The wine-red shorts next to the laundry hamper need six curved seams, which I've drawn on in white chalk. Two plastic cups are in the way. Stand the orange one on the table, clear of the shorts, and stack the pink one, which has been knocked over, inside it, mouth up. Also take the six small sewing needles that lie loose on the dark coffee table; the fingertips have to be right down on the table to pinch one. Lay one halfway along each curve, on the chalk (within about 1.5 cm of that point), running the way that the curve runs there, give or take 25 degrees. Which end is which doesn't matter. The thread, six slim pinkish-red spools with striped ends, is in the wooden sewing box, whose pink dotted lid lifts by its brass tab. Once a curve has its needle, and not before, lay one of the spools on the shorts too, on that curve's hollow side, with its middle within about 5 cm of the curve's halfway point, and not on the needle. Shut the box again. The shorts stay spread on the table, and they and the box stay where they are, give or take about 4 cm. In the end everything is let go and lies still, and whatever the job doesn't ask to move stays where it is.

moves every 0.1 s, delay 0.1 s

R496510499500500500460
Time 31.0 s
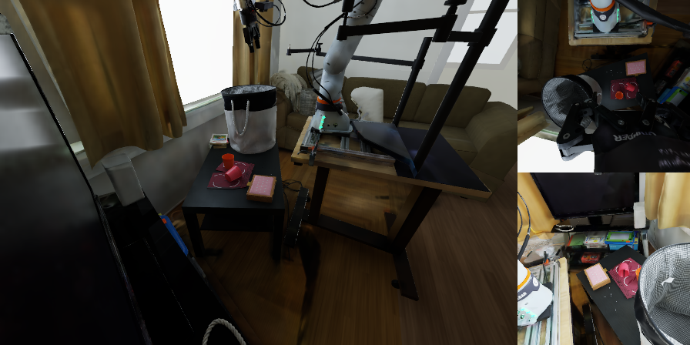C534 R497516542523597508468515406089e599443518

R492519498500500501460
R483539496500500502460
R477555494501500503469
R471571492501501503480
R467581491501502503490
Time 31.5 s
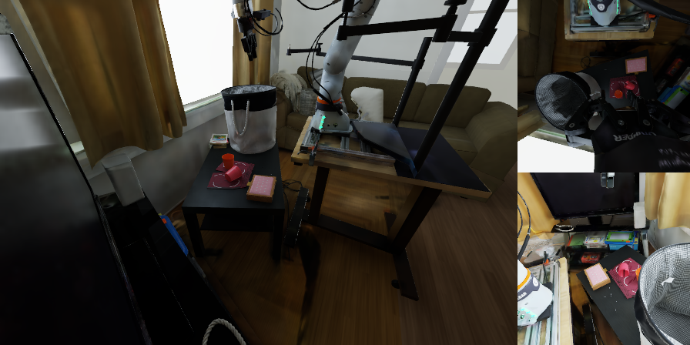C534 R492526541521597508469514406050e596442519

R465586491501502503500
R464588492501501503500
R463588493502501504500
R463587493502501504500
R462586492502501504500
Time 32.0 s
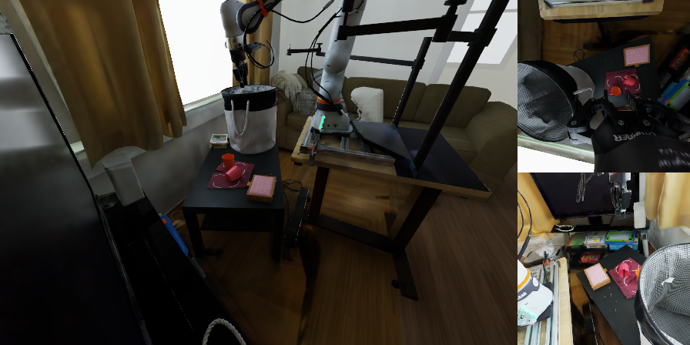C534 R478561538516598508467513406045e576445525

R462586492502501504500
R461586492502501504500
R459586491502501504500
R456586491501501504500
R454587493501501504500
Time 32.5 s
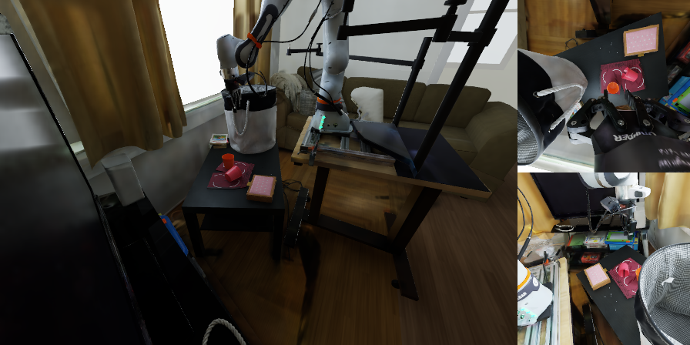C534 R467593535511599509466512407045e553454531

R454589495502502503500
R454590496502502503500
R455591496502501504500
R455591497502501504500
R460585499502501504500
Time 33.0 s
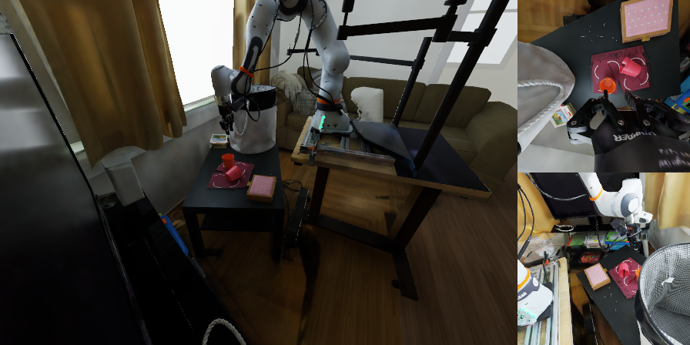C534 R454625532508599509465511407045e530474534

R463578500502501504500
R469565502503501504500
R474555503503500503500
R480541504503500503500
R483531505503500502500
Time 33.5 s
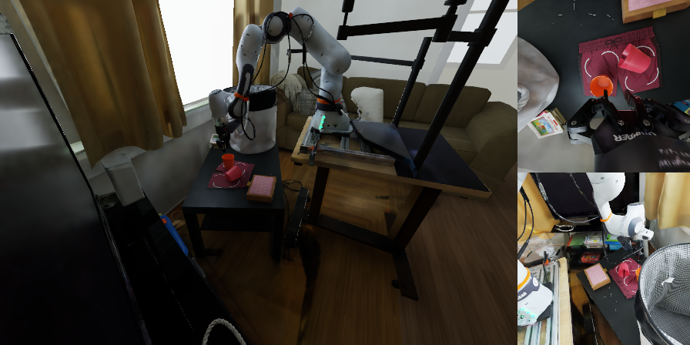C534 R447650531506599509464510407045e518494533

R487522505502500502500
R489515505502500502500
R491511505502500502500
R492508505502500502500
R493505504502500502500
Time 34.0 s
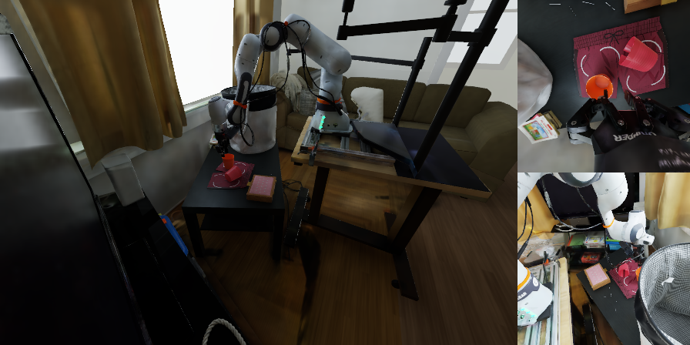C534 R445656532506599509464510407045e515501533

R494503503
R494501503
R495500503
R495500503
R495500503
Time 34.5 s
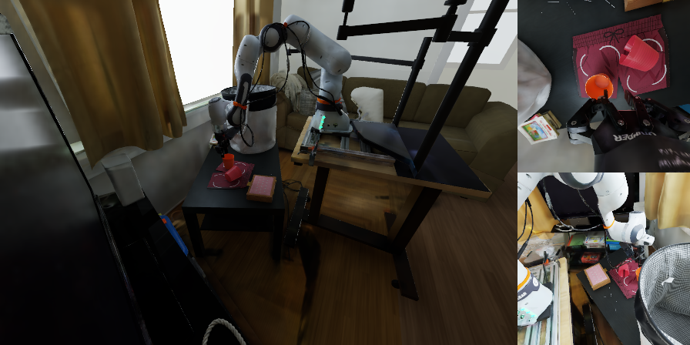C534 R445657532506599509464510407045e515502533

R496501503
R497501502
hold
hold
hold
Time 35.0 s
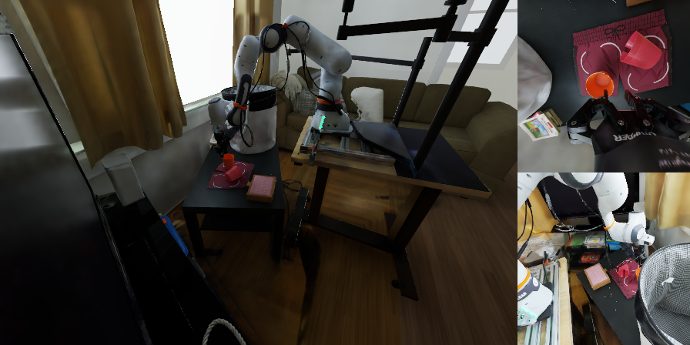C534 R444657533504599511464511407045e515503533

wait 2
R501508500
R501517501
R501526502
R500531502
R499529502
R498525502
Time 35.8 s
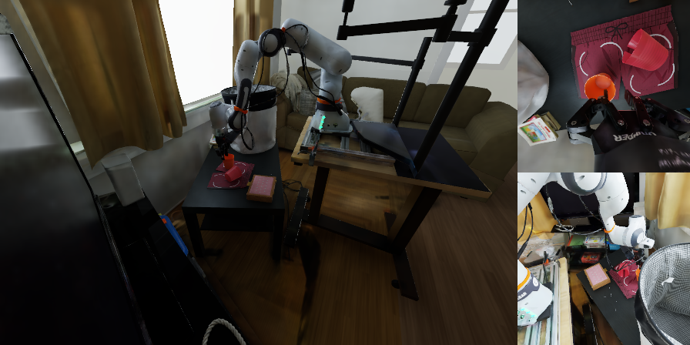C534 R445665533505599510464511407045e514508533

R497518502
R497513501
R497508501
R498506500
R498504500
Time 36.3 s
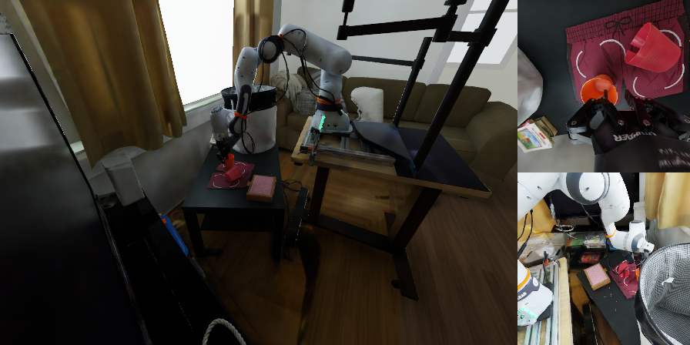C534 R445670534505599510464511408045e513513533

R499502500
hold
hold
hold
R499500500500500500460
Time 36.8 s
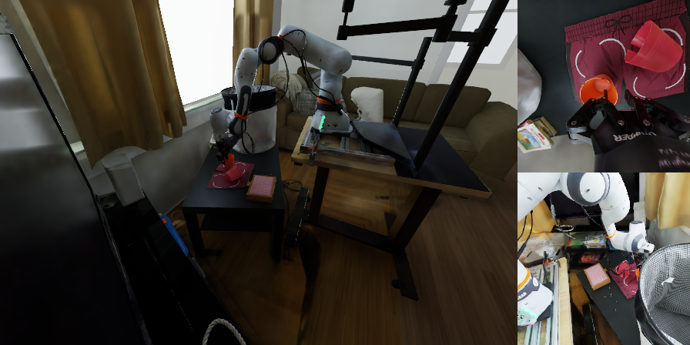C534 R444671534504599510464511407045e512514533

R500500500500500500460
R500500500500500500460
R500500500500500500468
R500500500500500500479
R500500500500500500489
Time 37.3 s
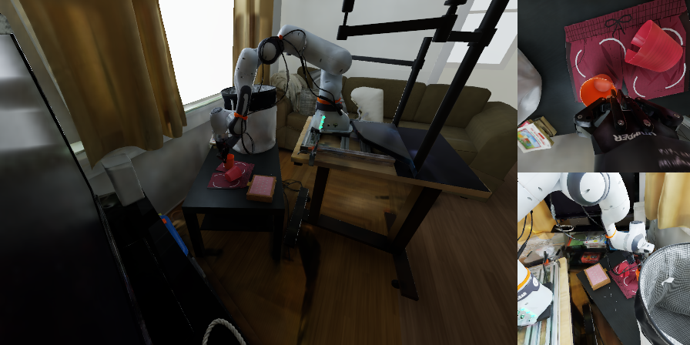C534 R444670534504599511464511407004e512514532

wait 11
R500490500
R501479500
R496463506500497500496
R492448512500494500496
R481447530500484499496
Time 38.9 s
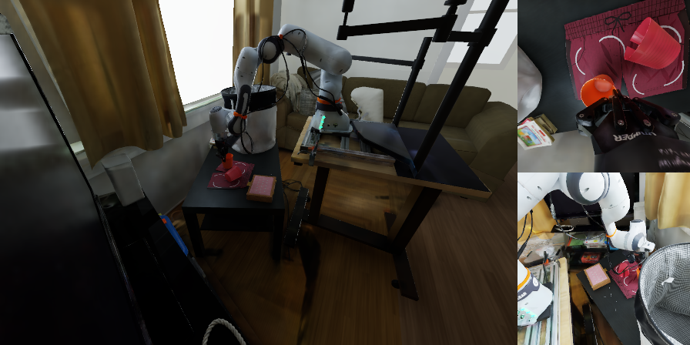C534 R441666534502599511465511407004e513512534

R474453547500476497496
R467470560499470496496
R460487565499468496496
R461505558499471497496
R462520548499474498496
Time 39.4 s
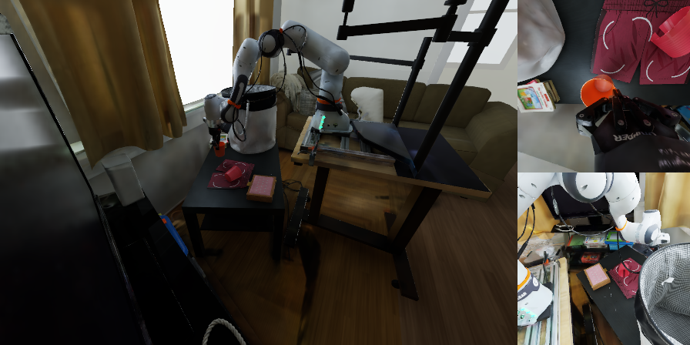C534 R428655555499599513496513401004e515511543

R471532530499481498496
R478536518498486498496
R485533509499491498496
R489527505499495498496
R491520505499497499496
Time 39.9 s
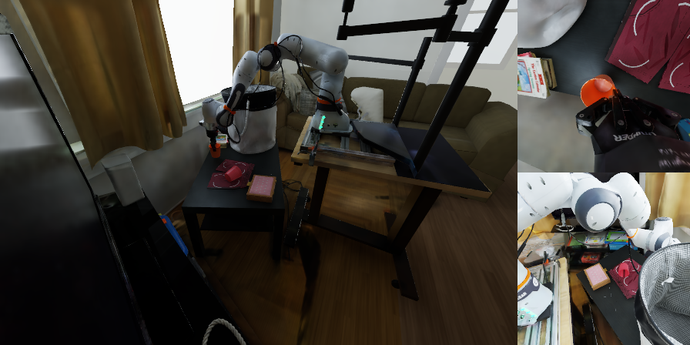C534 R422667562498599512513512402004e515526548

R493514504
R494509504
R496506503
R496503503
R497502502
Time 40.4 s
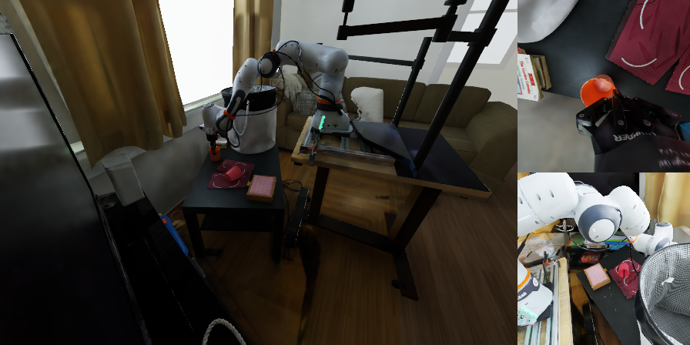C534 R421672563497599512513512402004e515533548

R498501502499498498496
R499503501499498498496
R500502501499498498496
R500502501
R501502501
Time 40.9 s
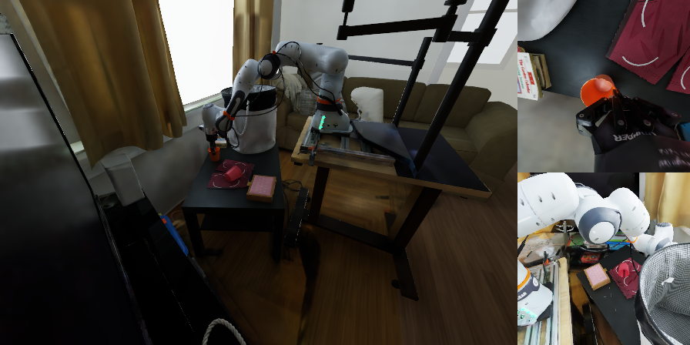C534 R420672563497599512513513402004e515535547

R501502501
R501502501
R501502501
R501502501
R502502501
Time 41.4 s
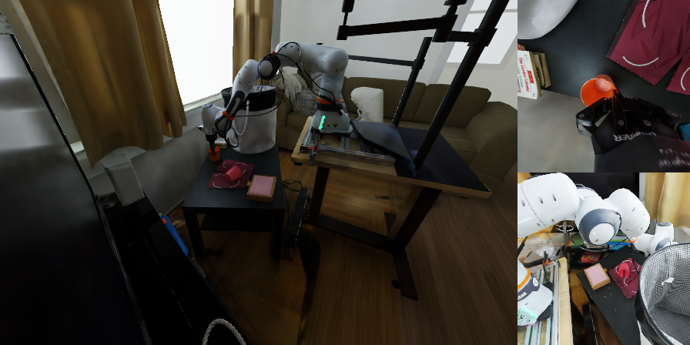C534 R420672563498599512515512402004e515535547

R502502501
R502502501
R502502501
R502502501499500500540
R502502501499500500540
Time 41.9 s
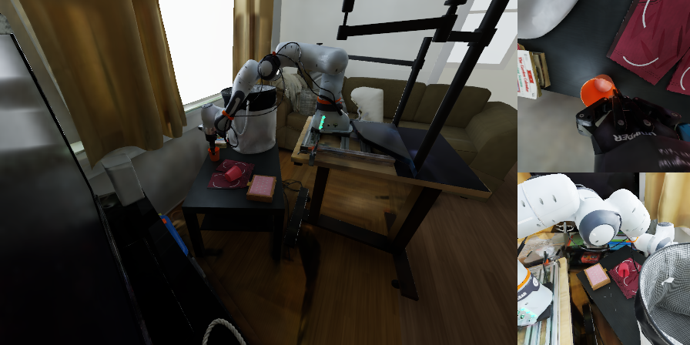C534 R420672563498599512515512402006e516536548

R502502501499501500540
R500499501500501500540
R497495501500500500540
R496494500500500500540
R498495499500500500540
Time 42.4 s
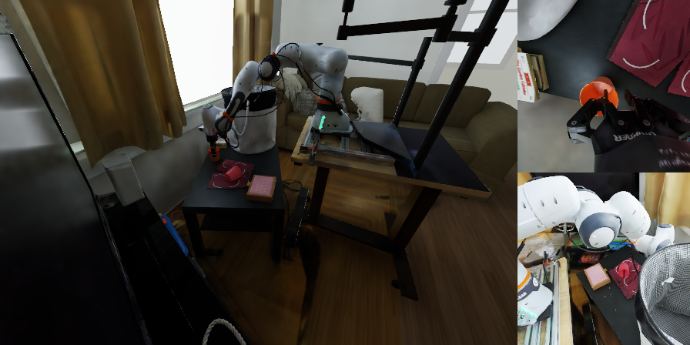C534 R420673564498599511515511402054e516537548

R500497500500500500535
R502498500500500499525
R502498500500500499516
R502498500500500499506
R502498500
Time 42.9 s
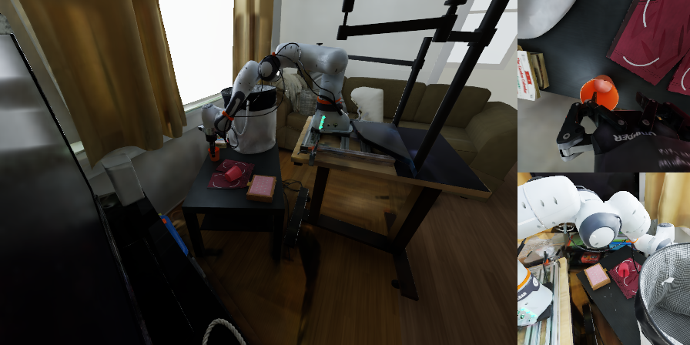C534 R420673564498599511515511402089e516537548

R501498500
R501498500
R501498500
hold
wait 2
R502500499
